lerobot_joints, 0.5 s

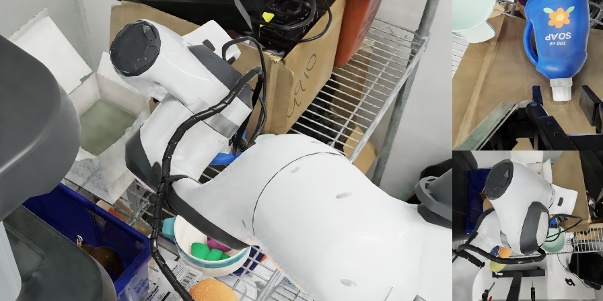R joints 20 82 -57 -57 26 131 55, 796 -237 124, 10 -59 -80, 91 39 -17, 43. Camera 352 328 872, 38 -50 -78, -80 -60 0
{"j1.pos": 20.2, "j2.pos": 82.4, "j3.pos": -57.0, "j4.pos": -57.0, "j5.pos": 26.1, "j6.pos": 130.7, "j7.pos": 54.9, "grip.pos": 48}

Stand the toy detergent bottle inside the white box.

{"j1.pos": 16.6, "j2.pos": 83.9, "j3.pos": -54.1, "j4.pos": -52.4, "j5.pos": 22.0, "j6.pos": 131.7, "j7.pos": 57.4, "grip.pos": 48}
